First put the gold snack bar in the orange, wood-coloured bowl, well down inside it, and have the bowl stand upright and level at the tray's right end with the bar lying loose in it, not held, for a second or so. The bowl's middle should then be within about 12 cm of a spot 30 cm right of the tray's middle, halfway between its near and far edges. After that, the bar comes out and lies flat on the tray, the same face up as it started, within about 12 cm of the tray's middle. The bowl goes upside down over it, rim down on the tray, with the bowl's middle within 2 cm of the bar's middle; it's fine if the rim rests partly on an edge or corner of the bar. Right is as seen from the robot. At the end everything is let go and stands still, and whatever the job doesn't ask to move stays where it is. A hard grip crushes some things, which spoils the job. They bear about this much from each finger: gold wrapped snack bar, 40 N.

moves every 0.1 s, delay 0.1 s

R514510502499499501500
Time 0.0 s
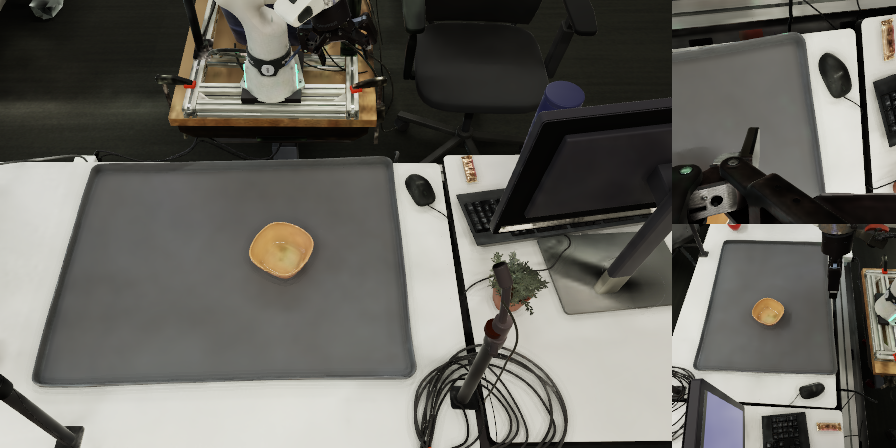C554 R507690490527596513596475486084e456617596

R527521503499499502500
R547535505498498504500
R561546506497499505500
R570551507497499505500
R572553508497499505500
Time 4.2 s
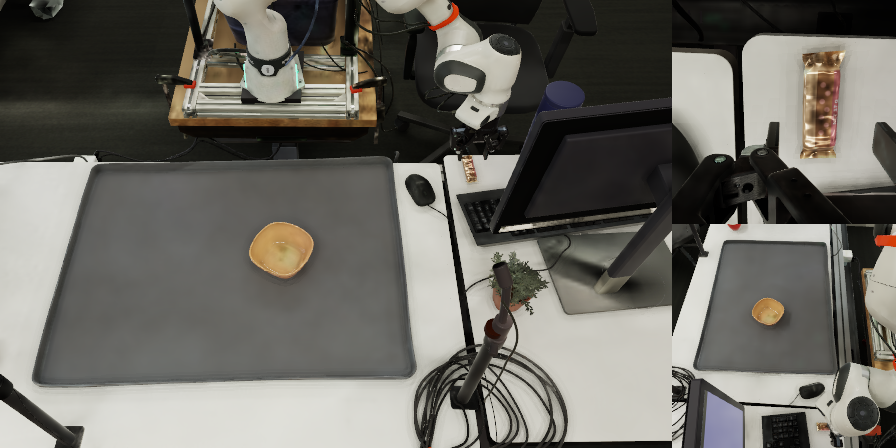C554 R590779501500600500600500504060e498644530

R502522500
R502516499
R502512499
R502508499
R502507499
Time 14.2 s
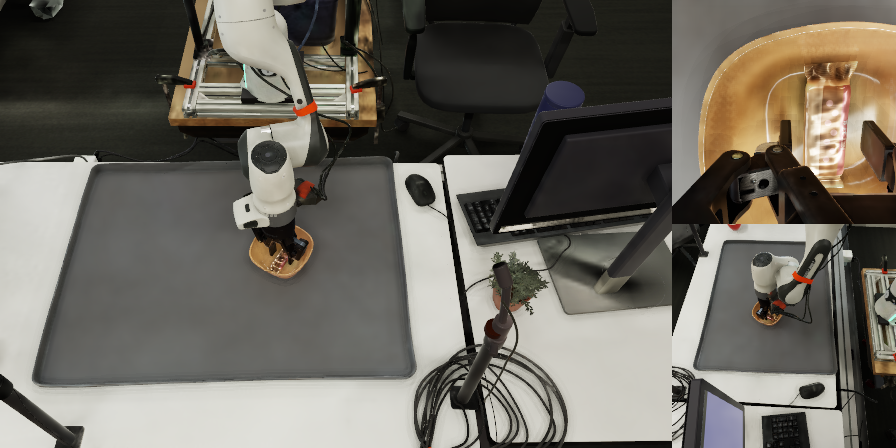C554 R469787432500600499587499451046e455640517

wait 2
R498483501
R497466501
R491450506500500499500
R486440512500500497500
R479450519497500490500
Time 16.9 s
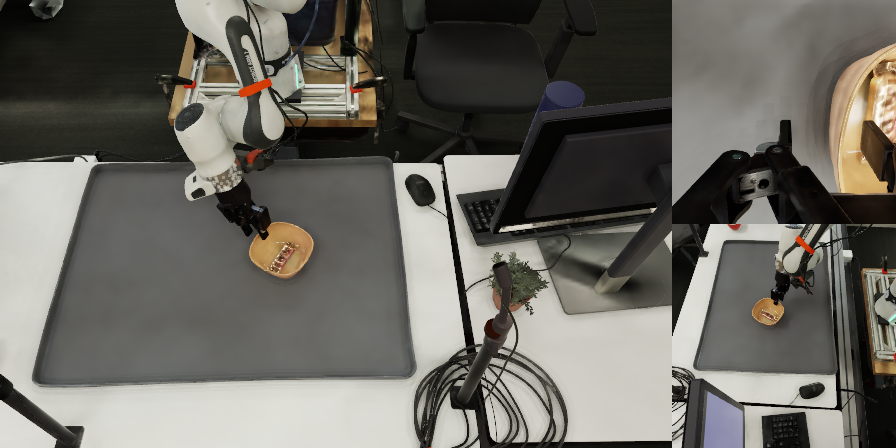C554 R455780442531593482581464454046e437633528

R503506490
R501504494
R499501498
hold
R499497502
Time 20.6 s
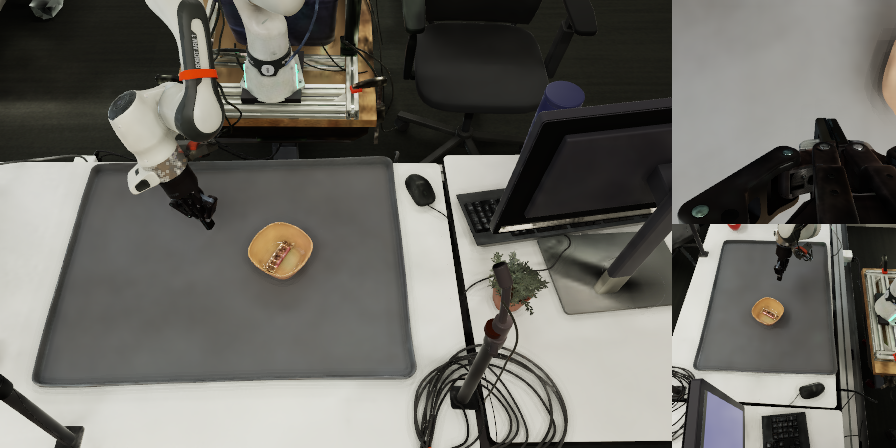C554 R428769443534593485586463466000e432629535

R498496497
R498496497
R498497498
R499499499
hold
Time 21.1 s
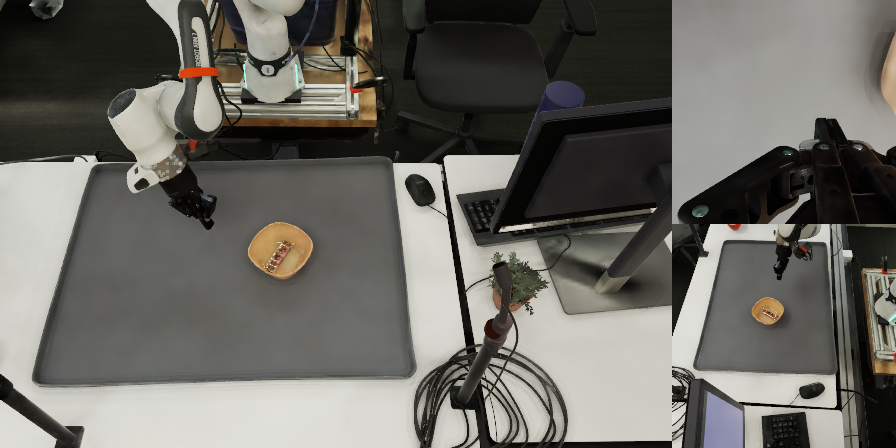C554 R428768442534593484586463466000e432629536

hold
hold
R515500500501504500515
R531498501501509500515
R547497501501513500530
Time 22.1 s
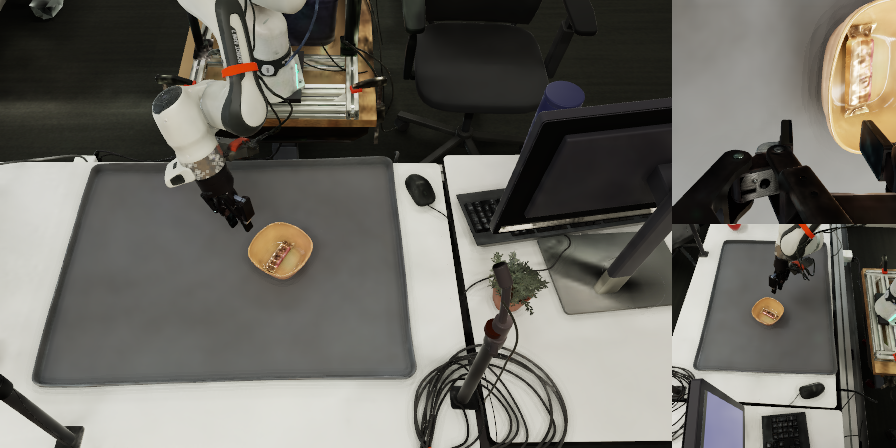C554 R450768441530593480577464447046e440627535

R517528499499504500500
R511533495
R509533493
R509531492
R509524490
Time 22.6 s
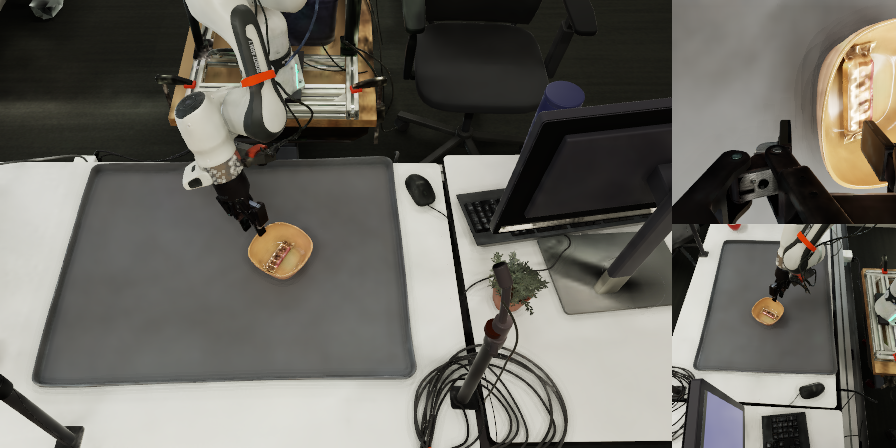C554 R454776442527594479576466444046e441630531

R509519489
R508513490
R506510491
R506508492
R505507492
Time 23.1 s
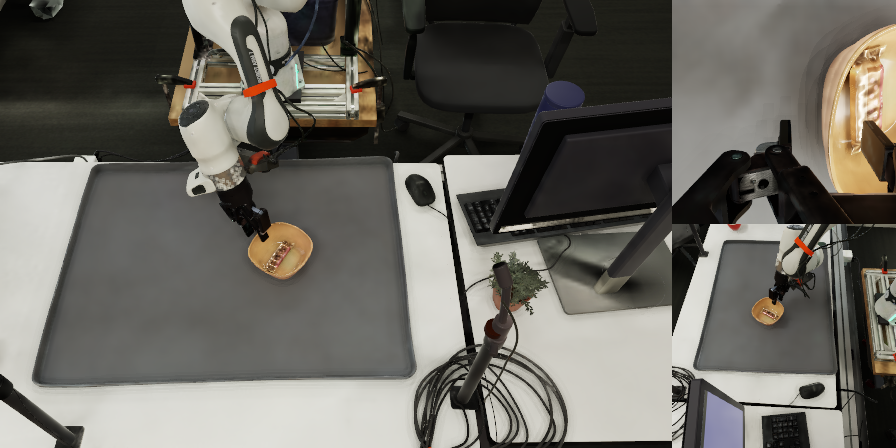C554 R455778441528594479575465444046e440632528

R505508493
R505508493
R505508494
R503506495
R502504497
hold
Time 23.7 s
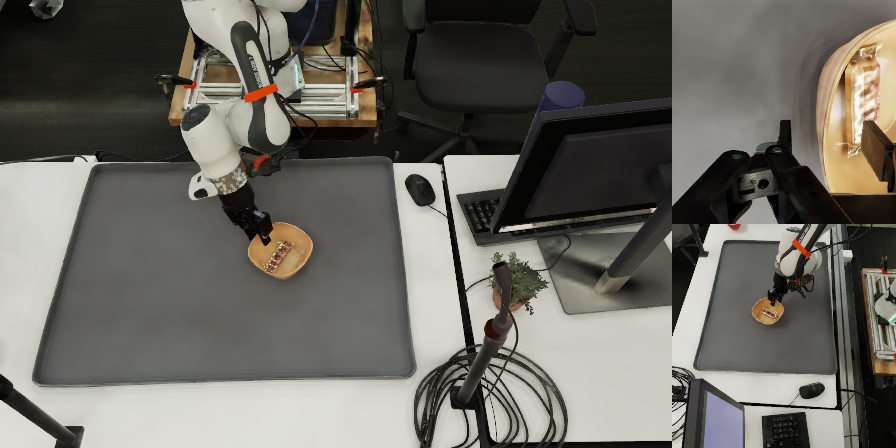C554 R456781440529593478575464444046e439634526

hold
R499497501
R499497501
R499498502
R499498502
R499498502
R499498502
R499498502
R499498502
R499498502500500500460
R499498502500500500460
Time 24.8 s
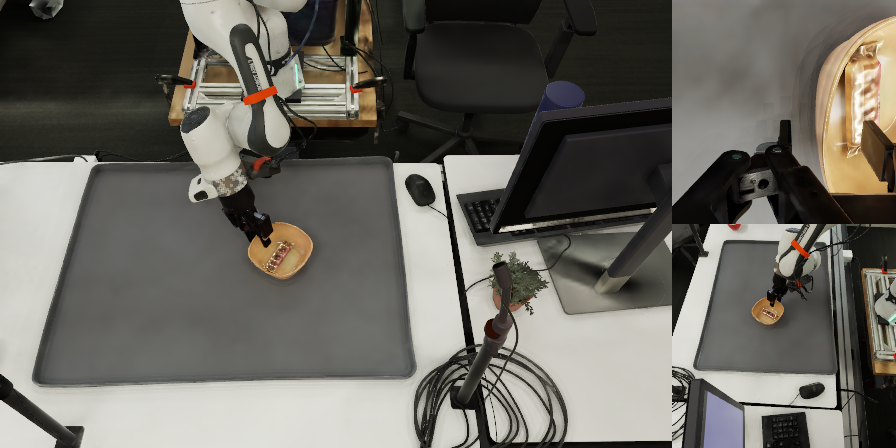C554 R456781439529593478575463444045e439634526

R499498502500500500460
R500498502500500500472
R500498502500500500487
R500498502
R499499502
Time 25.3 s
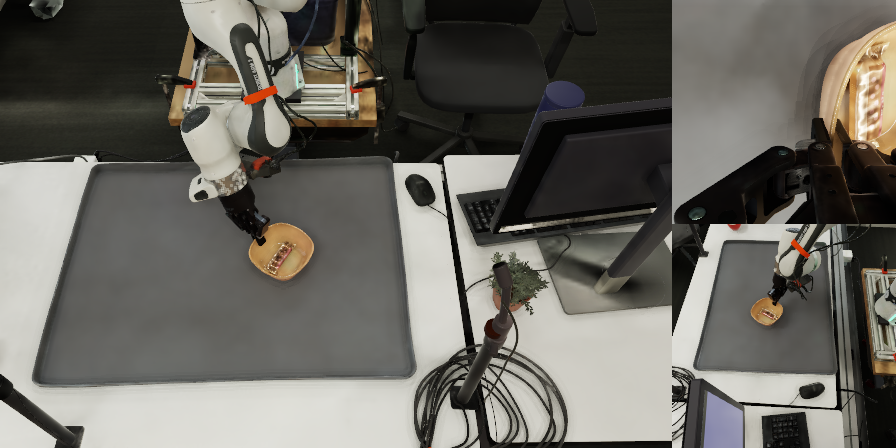C554 R456781439529593478575463445004e439634526

R498499502
R499499502
R500499502
hold
hold
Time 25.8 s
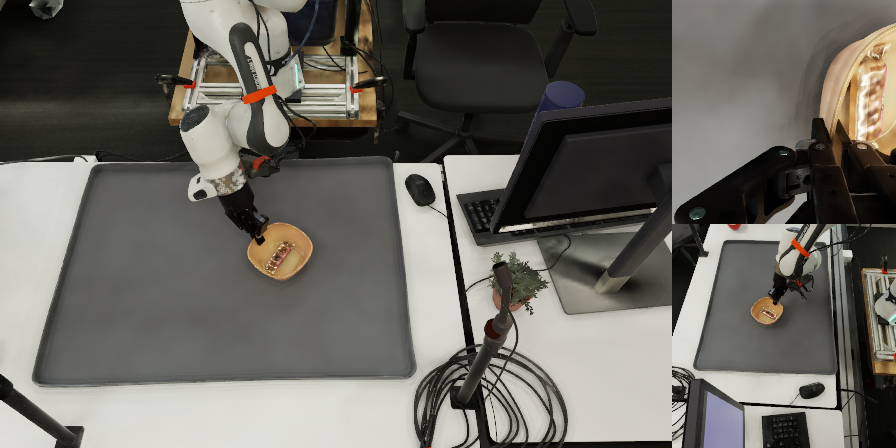C554 R456781439529593478575463444004e439634526

hold
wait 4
R498487500
R495473499
R480468500501497500496
R465467502501493500496
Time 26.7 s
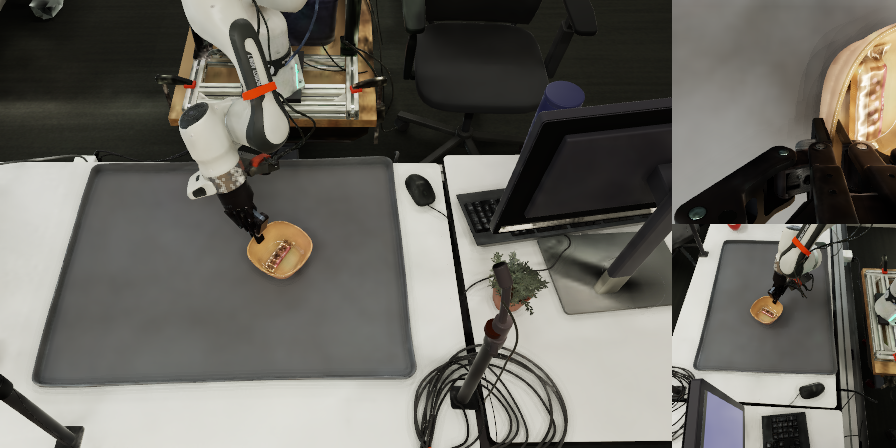C554 R455776439530593477575463445004e439632529

R446478503501490500496
R434490502501487501496
R428499500501486501496
R428505496502485501496
R430507493502484500496
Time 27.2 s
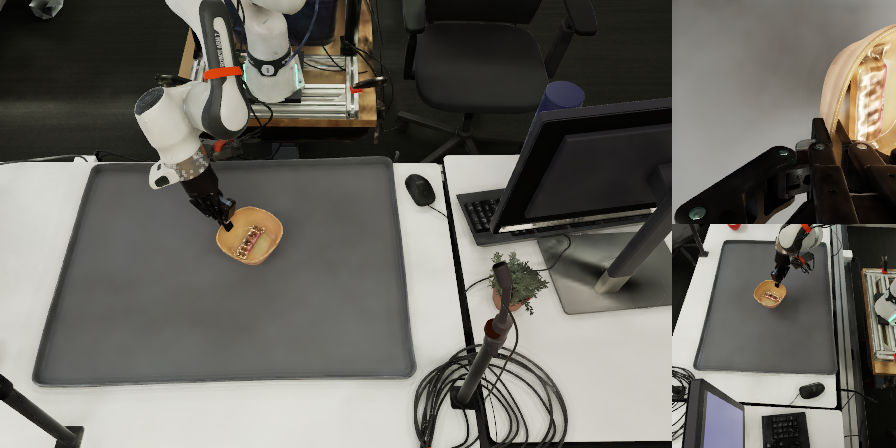C554 R433768442532593481581463455004e436628535

R431510490501484500496
R430513489501484500496
R428516489502484500496
R427518490502485500496
R426518490502485500496
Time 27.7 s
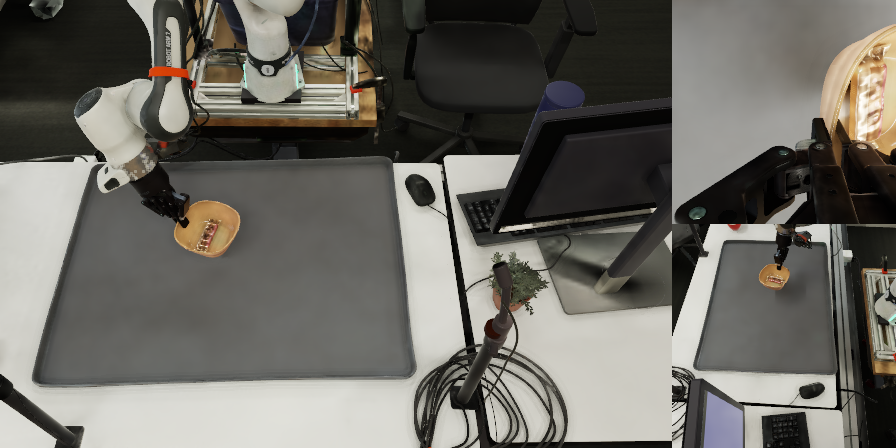C554 R408766442535593486588462470004e426632535

R425518491502485500496
R424518492503484501496
R423518492503484501496
R422519492503484501496
R422520493503484501496
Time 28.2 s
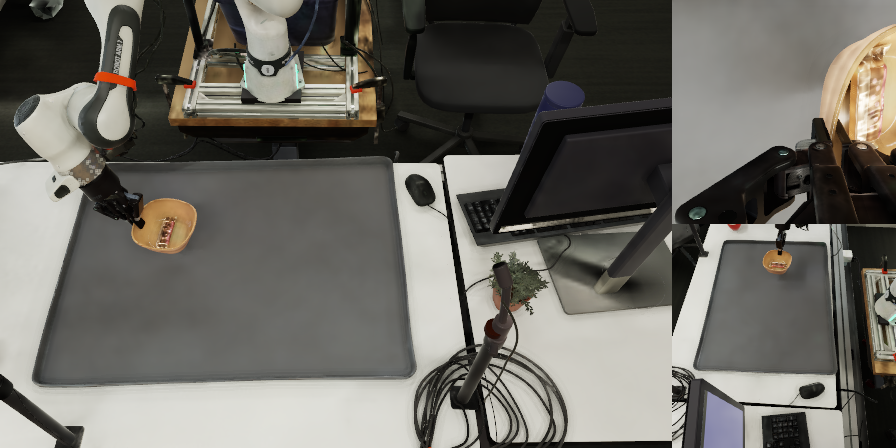C554 R383765441537592492591462487004e415641531

R421522494503485501496
R429529495503487501496
R438536495503488501496
R457542497504492502496
R472545498504494502496
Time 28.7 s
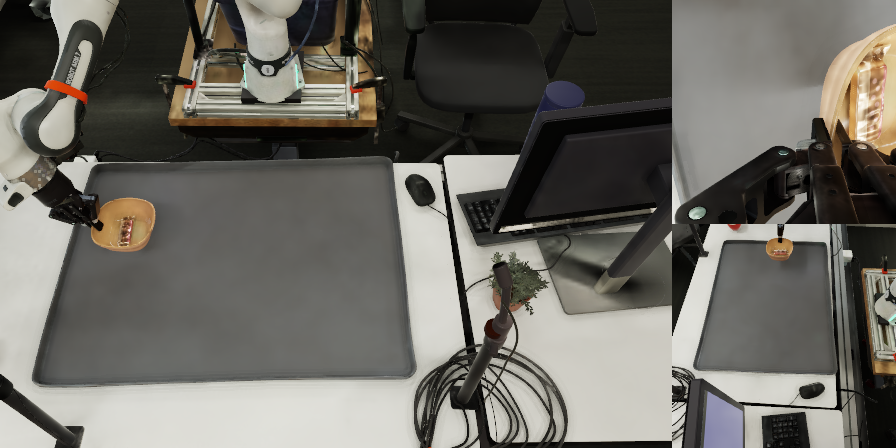C554 R362768440539592496592461500004e405654527

R484543499505496502496
R488538501505497503496
R489532502505497503496
R490528502504497504496
R490524502504497504496
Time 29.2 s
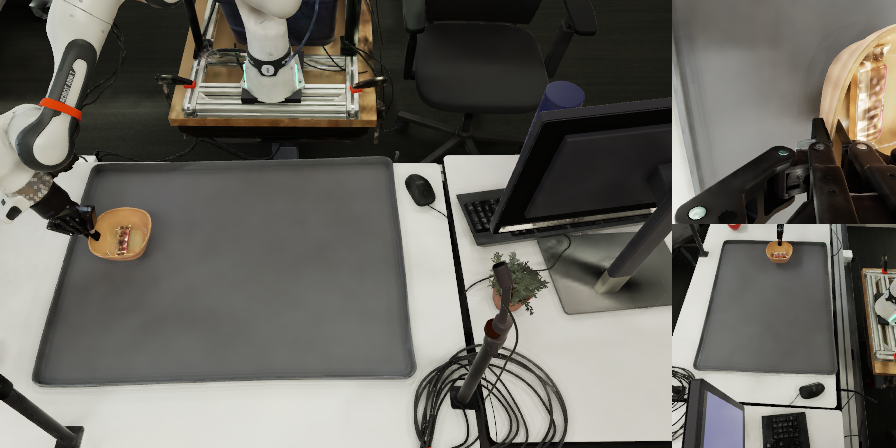C554 R360775439540591497592460500004e402661525

R489522502504497504496
R489522502504497504496
R489522502504497504496
R489522502504497504496
R491520501503498503496
R493515499502499502496
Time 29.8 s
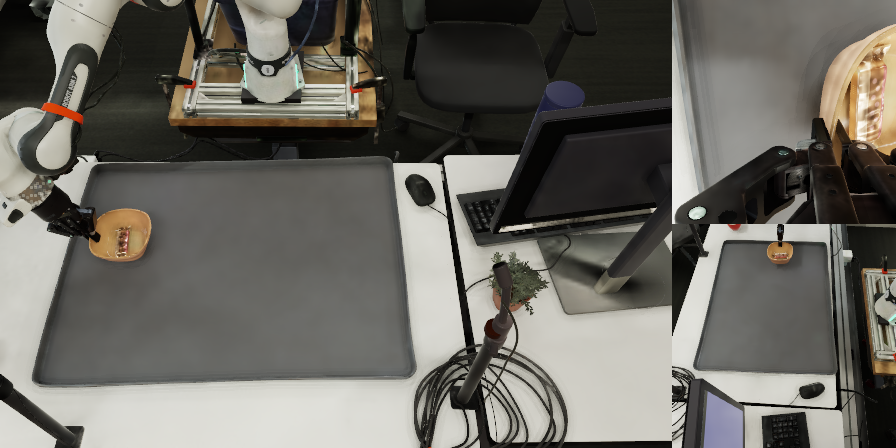C554 R359779440538592500592462502004e402663524

R495508499
R497502499
R498499500
hold
hold
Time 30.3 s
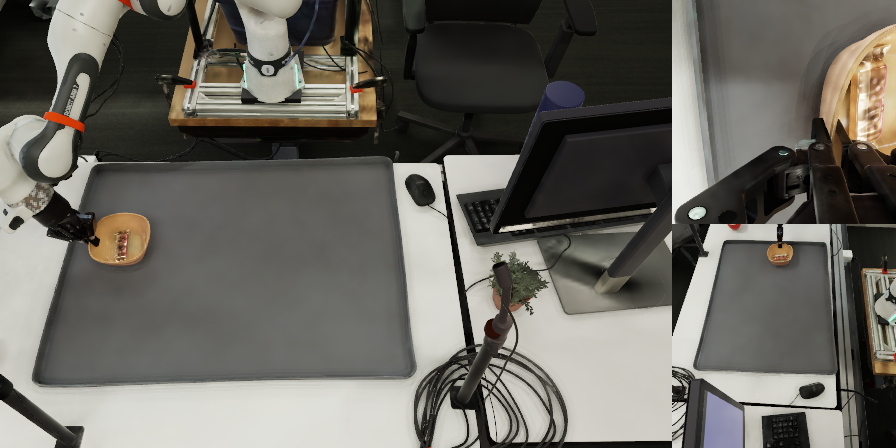C554 R358781439538593501593462502004e401666522

hold
R500500501500501500526
R500500501500501500526
R500500501500501500526
R501499501500501500513
R502499500
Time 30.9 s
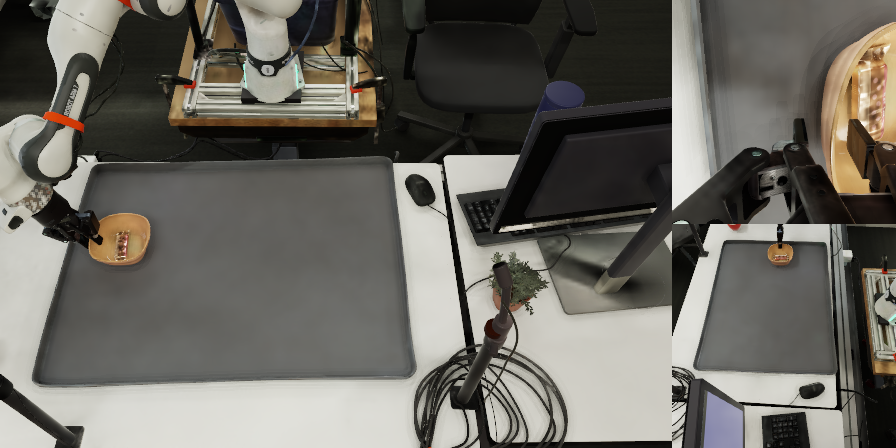C554 R357781440537593501593463502030e401666522

R503499500
R503499500
R503499500
R503499500
R503499500
R502499501
R502499501
R496483501500500500506
R489467500500500500506
R494457501500498504512
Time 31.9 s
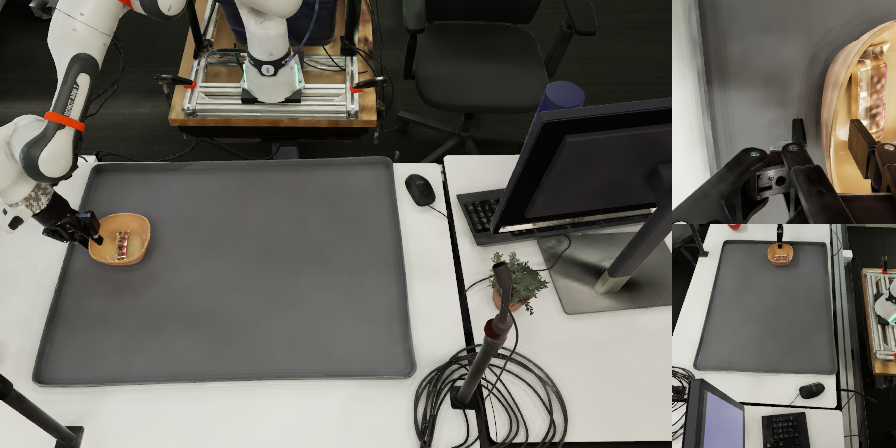C554 R356778439536593500593464502036e403663523

R501453503500497508507
R518467506501495514510
R534482509501494520505
R543497511501493523508
R546505515501493524500
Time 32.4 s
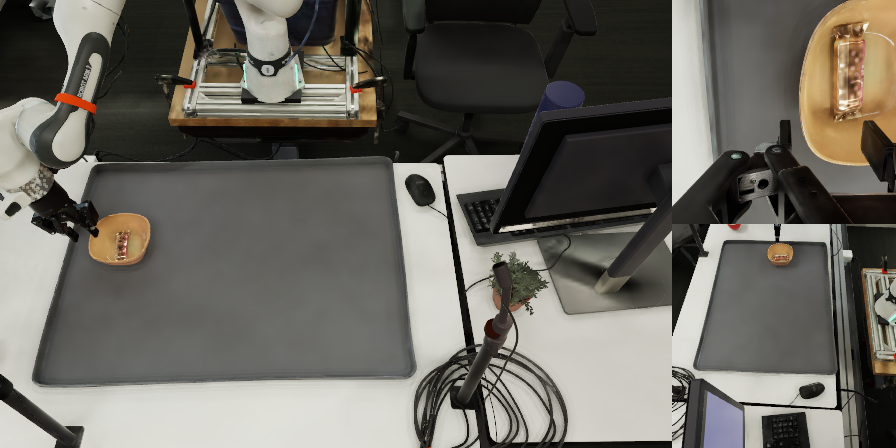C554 R363770435516599499598484508049e411652524

R538512519501495519505
R528517519501496514500
R513525518501498508500
R500532514501499505500
R493530510
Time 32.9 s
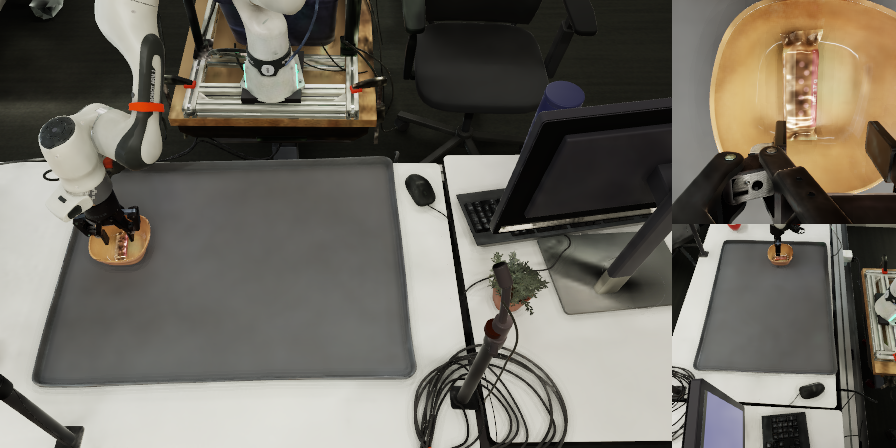C554 R375777439503600499599497512052e420644524

R490528505
R491524501
R492521498
R492517497
R491513497
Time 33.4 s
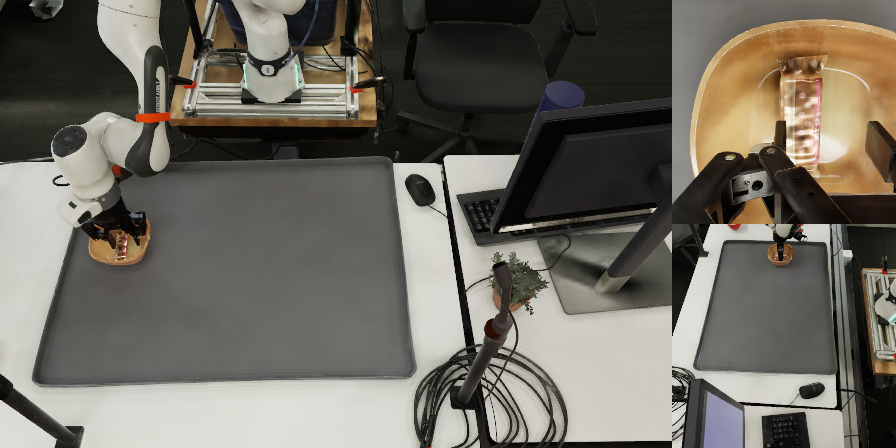C554 R375785441502600499599498512052e419647522

R491509496
R491508496
R491508496
R491508496
R492508497
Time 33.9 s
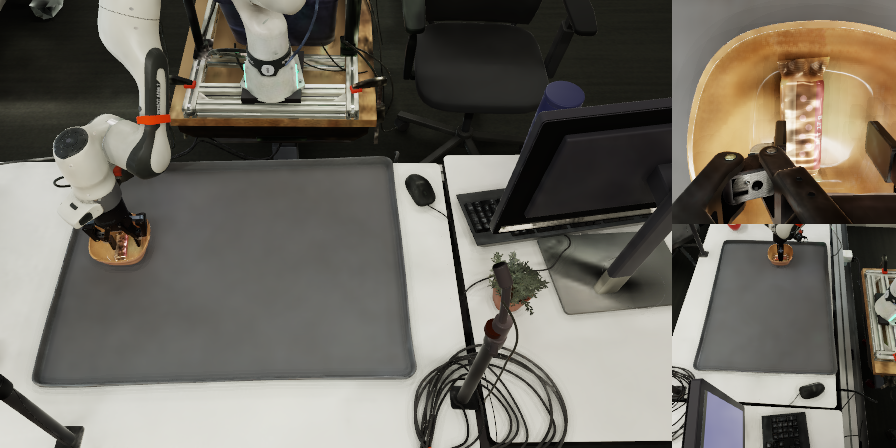C554 R374786441501600499599499512052e419648521

R493508497
R495506498
R498501497
R500495498
R502495500
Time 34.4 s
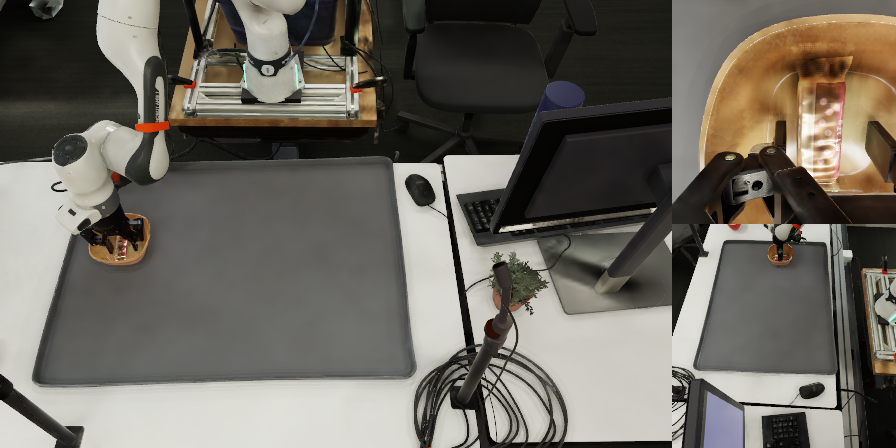C554 R372789440500600500599500512052e418650520

R502495502
R502496502
R502496502
R502496502
R502496502
R502496503
R502496503
R502496503
R502497503
R502499504
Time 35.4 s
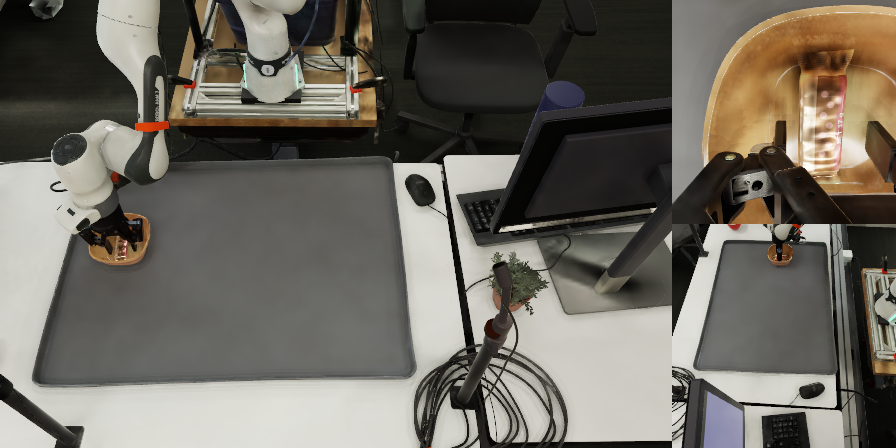C554 R372788439500600500599500512052e419650520

R502500503
R502501503
R502501502
hold
hold
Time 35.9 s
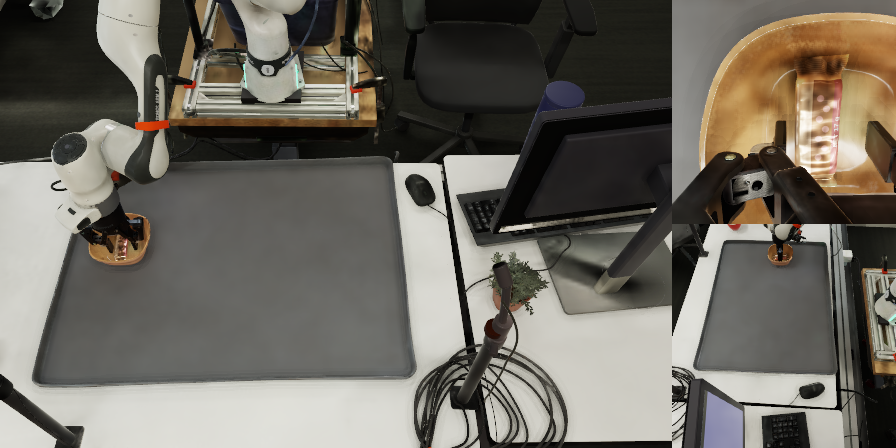C554 R373788440501600501599499512052e419649520

hold
hold
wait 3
R500500500500500500460
R500500500500500500460
R500500500500500500460
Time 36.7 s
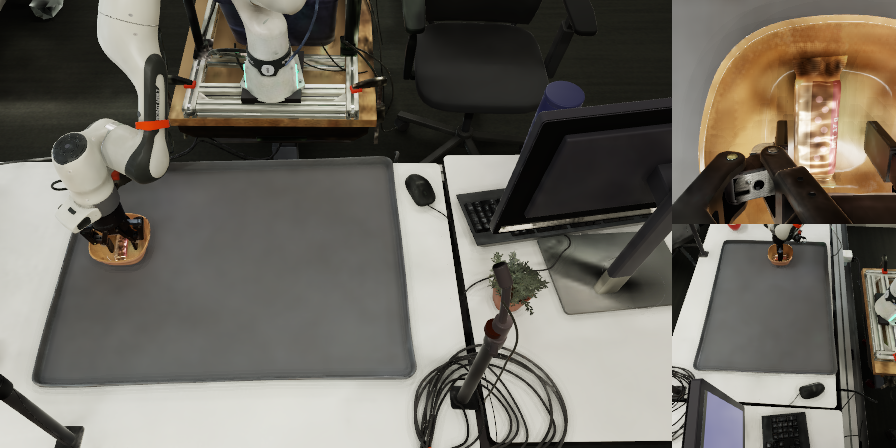C554 R373788440501600500599499512035e419649520

R500500500500500500466
R500500500500500500473
R500500500500500500473
R500500500500500500473
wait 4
R500490499
R500481499
R500466500
